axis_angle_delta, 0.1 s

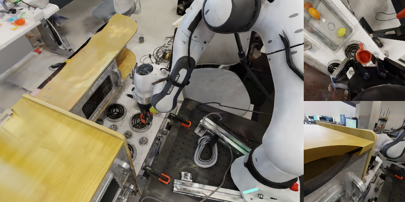R 505 -119 90, 0 2 -100, -76 65 1, 57. Camera 240 315 922, 27 -53 -80, -89 -45 -1

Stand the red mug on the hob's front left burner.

position: -0.7 3.6 1.2; rotation: -0.35 -0.02 0.94 3.0; gripper: 1.7
